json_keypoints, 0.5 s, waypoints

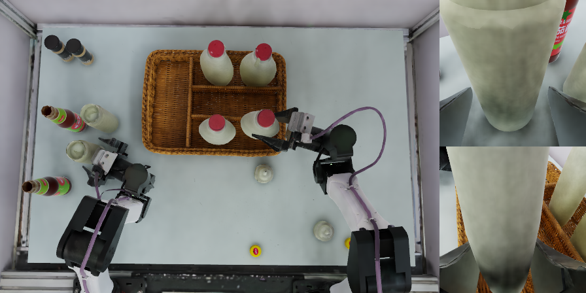R 447 -98 151, 28 96 -2, 96 -27 5, 46. L 380 362 30, 45 89 -4, 89 -45 0, 84. Camera 302 1 1008, 11 0 -99, 1 -100 0
{"right": {"points": [414.2, -212.9, 153.0, 415.5, -88.4, 149.1, 479.3, -106.7, 152.2]}, "left": {"points": [326.8, 254.8, 34.8, 427.0, 338.8, 30.1, 333.6, 385.4, 30.4]}}

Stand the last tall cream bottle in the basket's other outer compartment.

{"right": {"points": [403.9, -216.1, 116.4, 412.6, -93.8, 112.6, 461.0, -107.6, 113.1]}, "left": {"points": [323.9, 255.9, 29.9, 425.7, 338.2, 23.7, 332.2, 386.6, 26.8]}}
